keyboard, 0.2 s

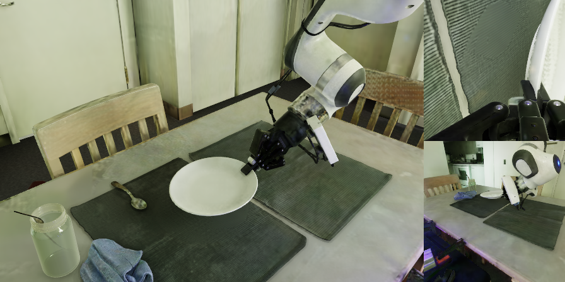R 83 482 691, -72 56 -41, -49 -83 -27, 6. Camera 565, 0 50 86, 100 0 0

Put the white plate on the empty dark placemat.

> d10 w4 x5
